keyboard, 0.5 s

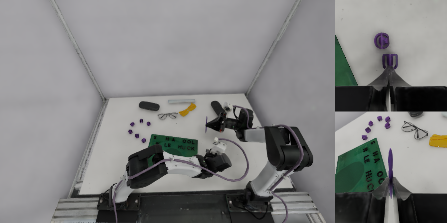R 215 689 481, -92 11 37, 39 32 86, 6. L 218 783 305, 41 65 64, 85 -1 -53, 1. Camera 825, -2 76 65, 100 3 0

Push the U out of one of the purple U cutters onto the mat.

R> a1 f2 w1 x6 L> f1 x1
